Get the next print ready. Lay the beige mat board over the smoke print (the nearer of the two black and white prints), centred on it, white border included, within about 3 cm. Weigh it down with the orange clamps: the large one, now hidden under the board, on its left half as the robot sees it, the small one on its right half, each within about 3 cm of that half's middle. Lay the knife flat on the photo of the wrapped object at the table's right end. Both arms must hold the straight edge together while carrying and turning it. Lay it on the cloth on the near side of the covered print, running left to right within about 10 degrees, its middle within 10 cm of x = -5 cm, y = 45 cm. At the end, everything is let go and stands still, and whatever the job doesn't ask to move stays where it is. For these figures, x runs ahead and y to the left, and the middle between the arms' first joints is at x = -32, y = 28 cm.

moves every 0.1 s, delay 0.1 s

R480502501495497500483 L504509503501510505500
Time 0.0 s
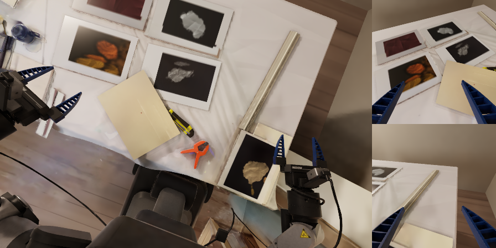C591 R592657235508526596600501491102e545648116 L413630277557556560573499432102e368624181

R459504503491494500483 L508517505501520510500
R441503505488491499474 L510521507500524511500e487472525
R435505505486490499482e509498501 L510520507500524511500e487466527
R431502507487489500473e515499508 L508523506499523511500
R430503506487488499482 L509522506500524511500
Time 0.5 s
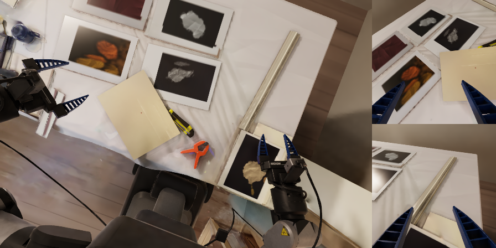C591 R566661236497548588600500504061e547649119 L417640280565567537539513409102e365613194

R431502505487488499473 L510521507501524511500e500470536
R431501505487488499482e519502536 L510520507501524511500e502465536
R431502501487489500473e522499540 L507522507500523512500
R432504496487488498482 L508521507500523512500
R433504491487488499473 L510519508501524512500
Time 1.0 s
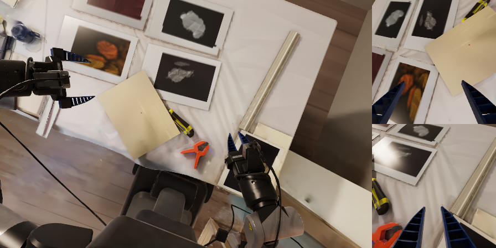C591 R536665237484567572598504518023e556648134 L421650283561578513498518402102e368603210

R435504487486488499482e576450568 L510518508501524511500e524488540
R441508482486487496494e562439580 L510518508501524511500e527491538
R443508483487487495500 L508519508501524512500
R441508483487487496500 L512519508501525511500
R440507484487488497500e479464572 L511519508501524511500
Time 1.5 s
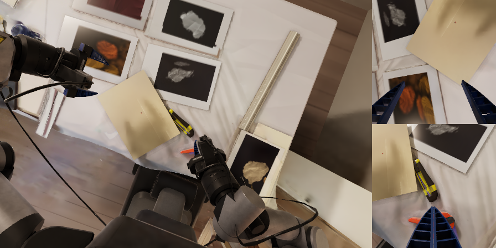C591 R503668229472583548593512534000e575629166 L425660286544589491452515413102e381599228

R440506484487488498500e466472562 L509519508501524512500
R439506484487488498500 L509519508501524512500
R445506485488491499500 L510518508501524512500
R452506486490492499500e460487530 L509519508501524512500
R475503493495496499500e480487518 L506511505501514507500
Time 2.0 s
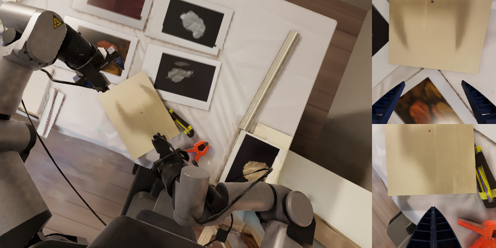C591 R472672219467592519586521547000e559620192 L430672290515597479415502447102e399594241

R493500500 L502503502500504503500
hold
hold
hold
hold
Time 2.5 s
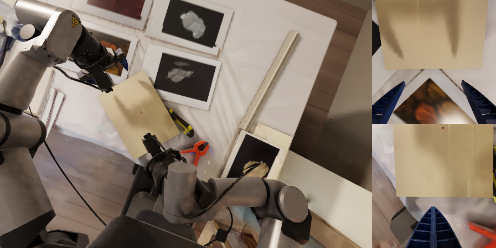C591 R470672219467593518585521548000e555617195 L430672291512597479414500450102e405595244

R500513500 L501513499
R500525501 L502525499
R500528502e502501498 L503529495
R498524504e501497501 L503525493
R499515509 L504516491
R497508510 L505509489e491494497
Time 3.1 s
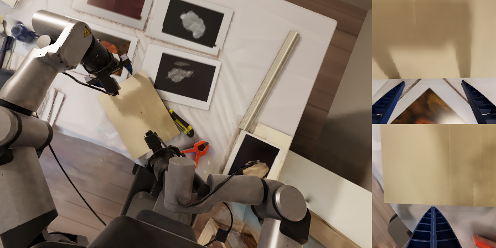C591 R469682221467593518585521548000e555618195 L432682289512597479413500450102e405598243

R494502509 L504503491e491490498
R495500506 L501500493
R496499504e498492505 L502500497
R497498504e500492504 L502500497
R499497505 L503501497
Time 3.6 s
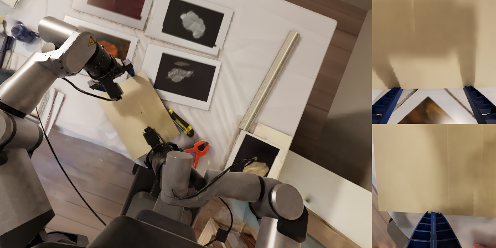C591 R468684223468593517585521548000e553617196 L433684286511597479414499450102e403597243

R499497504 L503500497
R499498504 L503500497
R498498504 L503501497
R498497504 L503501497
R498497504 L503501497
R498493504 L503496498
R498488504 L503492497
R498482504 L503485498
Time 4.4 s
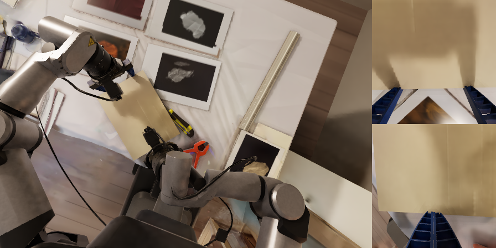C591 R468683223468593517585521548000e553616197 L433683286511597479413499450102e402596243

R499478505 L503481498
R499485505e502487505 L504486498
R499493505e502491504 L503495498
R499497504 L503499498
R499497504 L504499498
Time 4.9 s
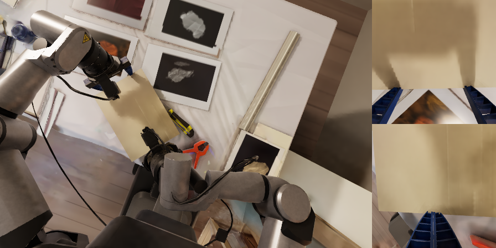C591 R468678223468593517585521548000e554612199 L433678286511597480414499450102e401593242

R499497504 L504500497
R499498504 L504500497
R498498504 L503500498
R498498504 L503500498
R499498504 L503500498
R510495513502496499500 L505497502499495499500
R521492522503491497500 L507494506499491499500
R530491532505490496500 L509494510500489499500
R532493534505490496500e516473502 L510495511500488499500
R532495535505490495500e514473502 L511496510500487499500
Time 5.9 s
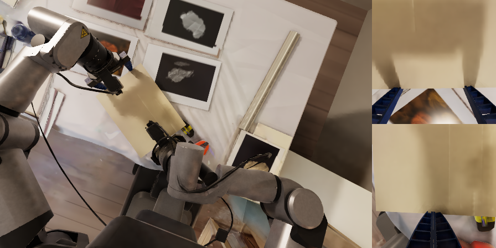C591 R477676230470594516579515560000e558607199 L434676289514597481421499439102e403593243

R533496537506489494500 L512497510500487499500
R531497535505489496500 L514498510500488499500e510494504
R530497535505489497500 L515498509500488499500e510494504
R528497536506489497500 L513499509500488500500
R527497535506490497500 L513500508500488499500
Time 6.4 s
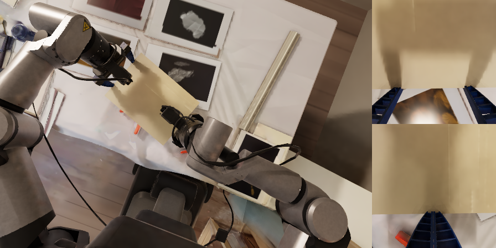C591 R494676247475595518564502577000e563599199 L439675294518597484437499422102e407592245

R526498535506490497500 L515500508500488499500
R526498535506489498500 L515500508501488499500
R525499535506489498500 L516501507501488499500
R524499536506489498500 L516501506500488499500
R523501535506489498500 L516502507500488499500
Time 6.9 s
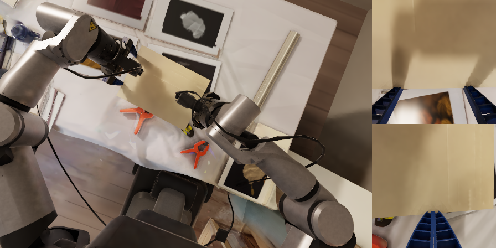C591 R510676264477595523545489588000e564597199 L445676297521597489456499410102e410593245

R522503535506489499500 L516504507501488499500
R520507534506489499500 L516507506501488500500
R519510534506489499500 L516510505500488500500e508500502
R514515523504494500500 L514514507500493500500
R508518514 L512515510
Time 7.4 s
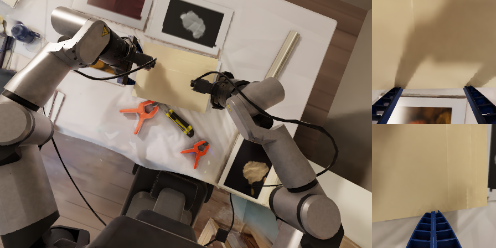C591 R523679282476593529525477594000e559599201 L452680300523597493476499403102e414594246

R503518506 L509515508
R500515503500500501500 L506514504
R497508501 L503508502
R496504499 L502502500
R496501499
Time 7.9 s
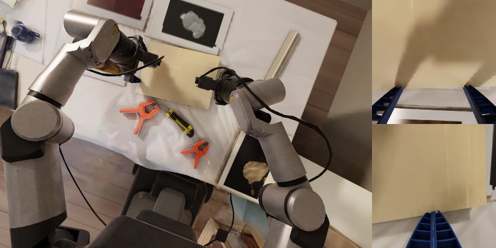C591 R526685285476592530525476594000e554603202 L455685303523597494477499403102e422599247

R496501499
R495501499
R495501498
R495501499
R496500499
R496500499
R496500499
R497500500
R497499500
R500499499 L498500501
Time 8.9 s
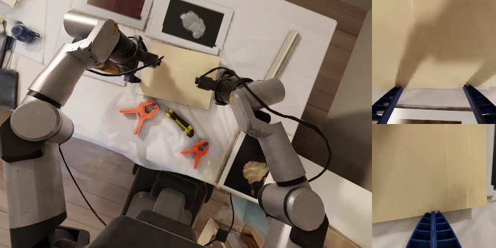C591 R525685285476592530525476594000e554603202 L455685303523597494477499403102e422599247

R503500498 L496499502
R507500498 L492499502
R512501498 L490500502
R517483497 L486489503
R519466496 L483477504
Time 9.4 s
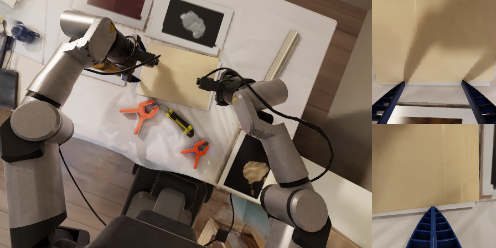C591 R527684284474592530525477594000e557602201 L453685303524597494477499403102e420598247

R509459482500492493500 L489465498500492502500
R496464465499483486500 L495460489500484505500
R486481450498477483515 L499472472500483506500
R485494444499478483515 L501485460500483506500
R484502440498478483529 L501497452499484507492
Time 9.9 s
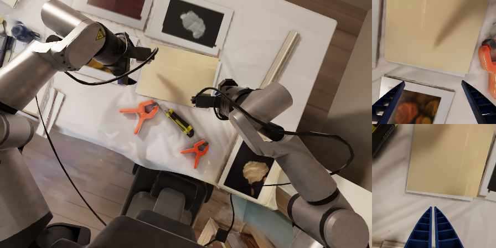C591 R525670269485596523499476597009e567592198 L451670296519598498501497400102e406585244

R483503440498478483519 L502500454500484507492
R483503441498478483527 L502502454499483507491
R484503441498478483518 L502502454499483507494
R482503442498477483527e478480513 L503501455500483506492
R481503442498477483519e468478517 L503501456500483506495e494500497
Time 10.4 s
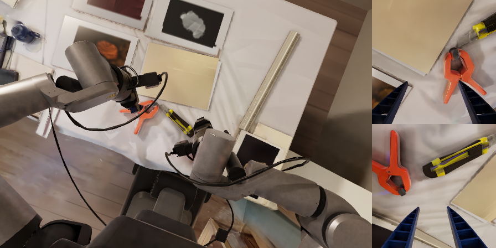C591 R515671238505598517457487589053e565587199 L453671272508600500535497406090e397577240

R486502450498480484515 L502502462499486506500e497503499
R488502457499483487506 L502502467499489504500
R494501477500491493500 L501501483500494502500
R499500494500496497500e490491503 L499500496
R504499503e497491500 L497500503
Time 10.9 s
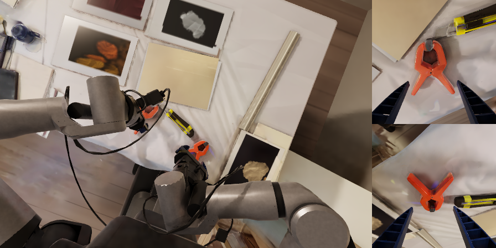C591 R507672218519597517434500575072e552582205 L454671256501600500553499415086e396576239

R503499504 L497500502
R502500503 L497500502
R502500502 L498500502
R502500501 L499500502
hold
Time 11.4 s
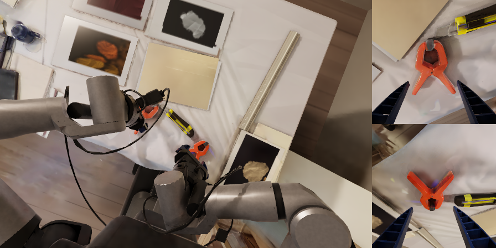C591 R508672218520596517434500575072e551581205 L454671256501600500553500415086e396577240

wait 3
R501513500 L500513500
R502526500 L499526500
R502530496 L499530497
R501527496e489499503 L499526497
R500521497e487490503 L500520498
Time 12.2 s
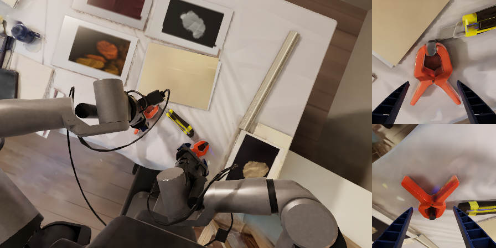C591 R508681219520596518434500575072e550584206 L453680257501600501553500415086e398580241

R503514501 L500516498
R501507501500500500460 L500509499500500500460
R499503499500500500460 L500504499500500500460
R499502498500500500460 L501501499499500500460
R499501498499500500460 L501501498499500500460
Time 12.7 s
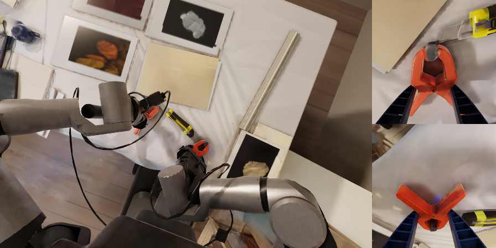C591 R509685219521596518434500575047e547583206 L453685257500600501553501415056e399583241

R499501498499500501460 L501501498500500500460
R499501498499500501460 L501501498500500500460
R499489498 L501488498
R499476498 L501475498
R499467503e497462497 L502467502e490490494
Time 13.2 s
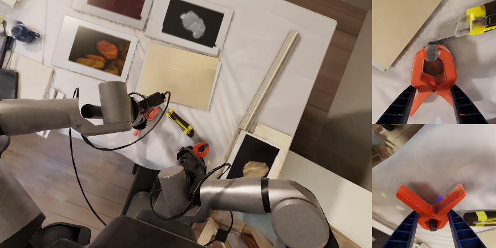C591 R509683217520597516434501575047e548581206 L453682256500600500553500415056e399582241

R499467504e495459495 L502468503e491491494
R501478506 L502482501
R500491504 L501493501
hold
hold
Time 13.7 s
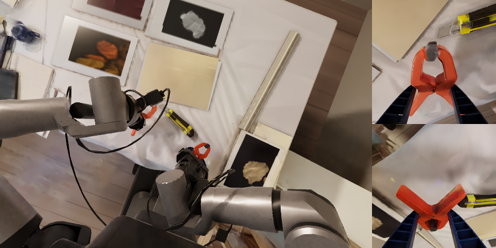C591 R509673218520596517434501575047e547570205 L453673257500600500553500415056e396579240

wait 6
R500499519501494499490
R500498538502489499490
R501496555503488499490
R502496560502486499490
R502496563502486499490
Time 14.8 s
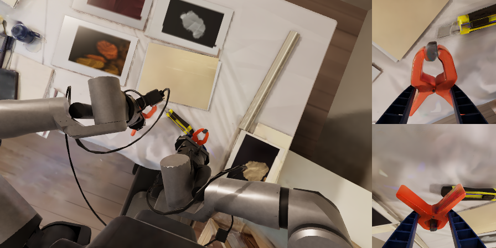C591 R508672234518596522421500561047e548570205 L453673257500600500553500415056e396578240

R503497562502487499490
R502498561502486499490
R502499560502486500490e497521504
R502500561502486500490e494525505
R500502560501486500490
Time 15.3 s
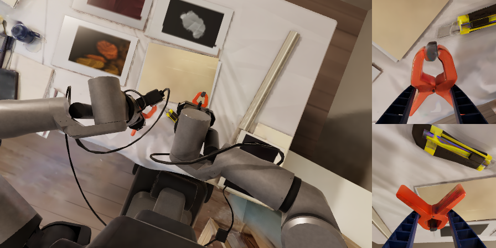C591 R509670266512595530406501535047e546575206 L453673257500600500553500415056e396578240

R499512552501491500490
R500521545501496500490
R500527526
R500527513
R499524504
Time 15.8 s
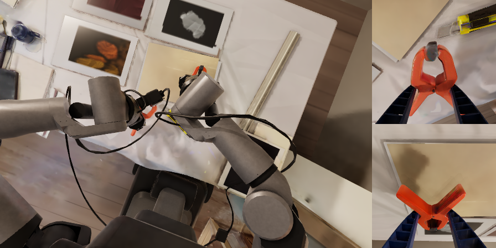C591 R510676288508594533403501522047e535588208 L453673257500600500553500415056e396578240

R500520501
R501514500
R501511500
R501507500
R500505499
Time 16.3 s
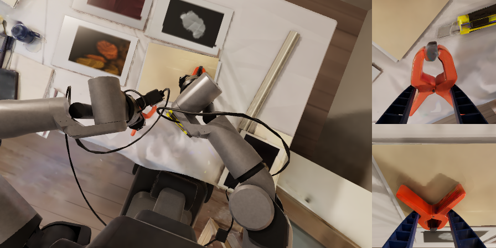C591 R509683289508594533403500523047e531594208 L453673257500600500553500415056e396578240

R500503499
R500503498
R500503498
R500503498
R500502498
